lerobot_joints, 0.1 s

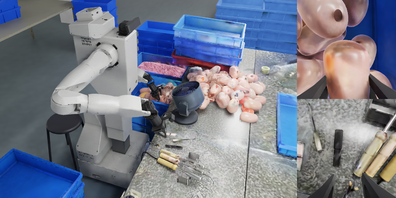R joints -54 -91 69 122 -104 -44 -25, 496 -389 128, 48 13 -87, 25 -97 0, 38. L joints -52 12 17 -121 13 37 10, 225 377 -172, 57 0 -82, 0 -100 0, 49. Camera 805 -1510 1166, -28 78 -56, 94 34 0
{"right_j1.pos": -54.0, "right_j2.pos": -90.7, "right_j3.pos": 68.8, "right_j4.pos": 122.0, "right_j5.pos": -104.3, "right_j6.pos": -44.4, "right_j7.pos": -24.9, "right_grip.pos": 42, "left_j1.pos": -52.3, "left_j2.pos": 12.0, "left_j3.pos": 16.8, "left_j4.pos": -121.4, "left_j5.pos": 12.8, "left_j6.pos": 37.3, "left_j7.pos": 9.9, "left_grip.pos": 54}

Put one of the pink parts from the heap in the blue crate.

{"right_j1.pos": -54.0, "right_j2.pos": -90.7, "right_j3.pos": 68.8, "right_j4.pos": 122.3, "right_j5.pos": -104.8, "right_j6.pos": -44.5, "right_j7.pos": -25.4, "right_grip.pos": 44, "left_j1.pos": -51.8, "left_j2.pos": 11.1, "left_j3.pos": 16.9, "left_j4.pos": -120.2, "left_j5.pos": 11.9, "left_j6.pos": 35.8, "left_j7.pos": 11.0, "left_grip.pos": 27}
